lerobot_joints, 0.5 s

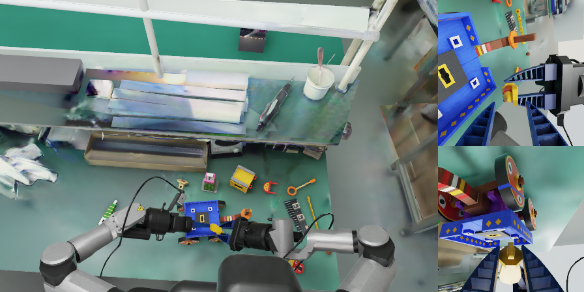R joints -64 -57 90 -120 145 -23 -63, 292 38 162, 17 68 -71, -97 25 0, 28. L joints -34 75 -61 -104 -34 -39 -67, 298 100 196, 6 -87 -48, -12 -49 87, 39. Camera 57 56 1356, 45 1 -89, 6 -100 2
{"right_j1.pos": -64.0, "right_j2.pos": -56.9, "right_j3.pos": 89.5, "right_j4.pos": -120.2, "right_j5.pos": 145.2, "right_j6.pos": -22.5, "right_j7.pos": -63.1, "right_grip.pos": 27, "left_j1.pos": -34.1, "left_j2.pos": 75.0, "left_j3.pos": -60.5, "left_j4.pos": -103.6, "left_j5.pos": -34.4, "left_j6.pos": -38.5, "left_j7.pos": -67.1, "left_grip.pos": 38}

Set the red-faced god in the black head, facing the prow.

{"right_j1.pos": -63.8, "right_j2.pos": -56.5, "right_j3.pos": 89.5, "right_j4.pos": -119.5, "right_j5.pos": 145.5, "right_j6.pos": -21.7, "right_j7.pos": -63.5, "right_grip.pos": 13, "left_j1.pos": -34.6, "left_j2.pos": 74.0, "left_j3.pos": -61.1, "left_j4.pos": -102.8, "left_j5.pos": -35.1, "left_j6.pos": -38.6, "left_j7.pos": -67.3, "left_grip.pos": 47}
